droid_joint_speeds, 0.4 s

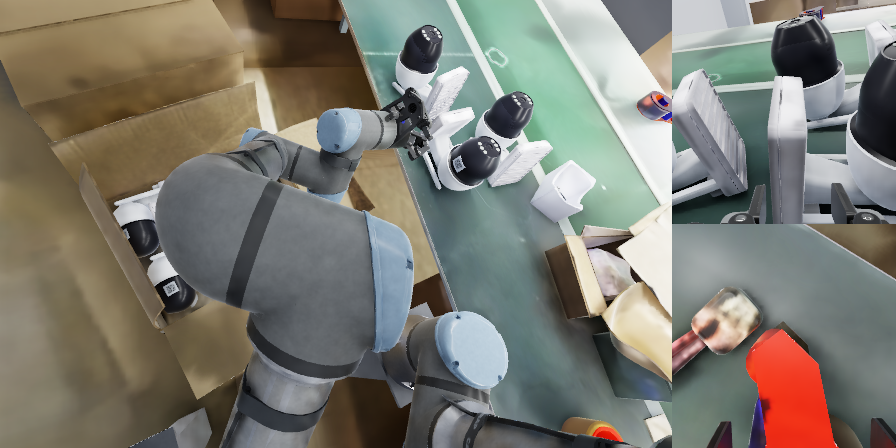R joints -221 -88 -132 -50 90 118, -356 -480 68, 0 0 -100, 93 36 0, 87. L joints -130 -142 -84 14 49 32, 440 -493 118, 7 -91 -40, -99 -1 -15, 45. Camera 123 54 727, 25 -36 -90, -41 -88 24

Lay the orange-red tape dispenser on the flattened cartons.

[0.00, -0.07, -0.04, 0.10, 0.00, 0.00, 0.00, 0.00, 0.00, 0.00, 0.00, 0.00, 0.00, 0.49]
